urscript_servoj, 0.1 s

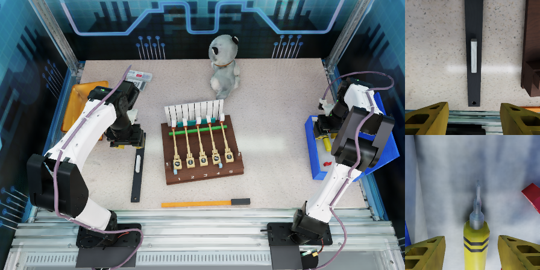R joints -23 117 90 -68 2 -24, 334 -450 62, -9 0 -100, 4 -100 -1, 43. L joints -15 88 76 -78 0 -16, 250 238 156, -1 1 -100, 1 -100 -1, 41. Camera -173 7 956, 50 0 -87, -1 -100 0
servoj([-0.3970, 2.0452, 1.5724, -1.1798, 0.0345, -0.4275]) # right
rq_move(138) # right
servoj([-0.2569, 1.5294, 1.3212, -1.3606, 0.0055, -0.2726]) # left
rq_move(141) # left

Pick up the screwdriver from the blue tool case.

servoj([-0.4006, 2.0527, 1.5388, -1.1360, 0.0399, -0.4257]) # right
rq_move(139) # right
rq_move(140) # left
